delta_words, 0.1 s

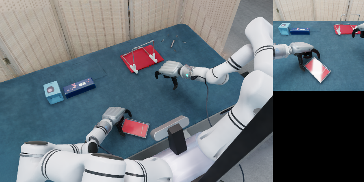R 154 844 694, -19 95 -24, -77 0 64, 98, tips -23 72 134, -35 158 136, -34 87 88, -48 86 75, -63 84 62. L -41 920 492, 62 77 -18, 27 0 96, 96, tips 13 76 133, 27 162 137, 35 91 91, 42 91 65, 60 93 55. Camera 940, 0 80 60, 100 -1 0

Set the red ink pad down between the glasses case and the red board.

R right 0 tipaway 0 open 5t500501500i500499500 L down 6 away 1 tipaway 0 close 3t500499500i500500500
